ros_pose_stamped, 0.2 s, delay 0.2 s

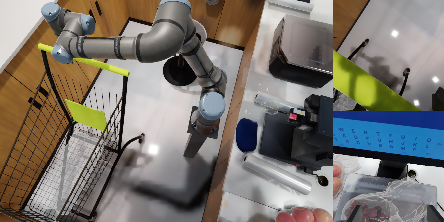R 380 -385 411, 48 1 -88, 1 -100 0, 87. L -705 456 163, 0 0 -100, 86 50 0, 88. Camera -113 -96 1048, -9 39 -92, 97 23 0
right_pose: {position: {x: 0.3797, y: -0.3850, z: 0.4114}, orientation: {x: -0.969, y: -0.006, z: -0.248, w: 0.001}}
right_gripper: {position: 0.0871}
left_pose: {position: {x: -0.7053, y: 0.4563, z: 0.1627}, orientation: {x: 0.498, y: 0.867, z: 0.003, w: 0.000}}
left_gripper: {position: 0.0876}

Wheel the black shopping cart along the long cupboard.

left_pose: {position: {x: -0.6952, y: 0.4537, z: 0.1671}, orientation: {x: 0.509, y: 0.861, z: 0.002, w: -0.001}}
